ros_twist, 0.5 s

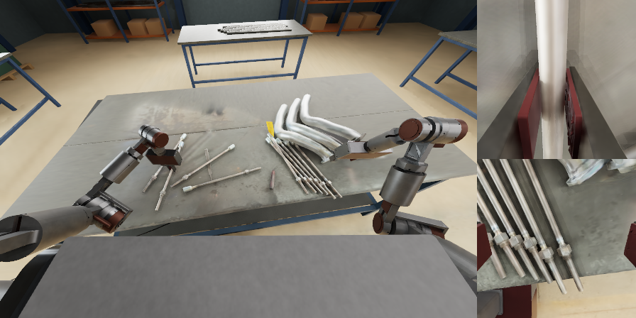R 470 -456 203, 37 -1 -93, 0 -100 1, 84. L 538 400 22, 1 0 -100, -6 -100 0, 13. Base. Head 0 54. Camera 60 5 766, 59 1 -81, 0 -100 -2

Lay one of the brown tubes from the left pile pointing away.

right_twist: {linear: {x: 0.000, y: 0.000, z: 0.000}, angular: {x: 0.00, y: 0.00, z: 0.00}}
right_gripper: {position: 0.084}
left_twist: {linear: {x: -0.004, y: -0.004, z: -0.012}, angular: {x: 0.00, y: 0.01, z: 0.00}}
left_gripper: {position: 0.000}
cmd_vel: {linear: {x: 0.000, y: 0.000}, angular: {z: 0.000}}
head: {pan: 0.00, tilt: 0.00}
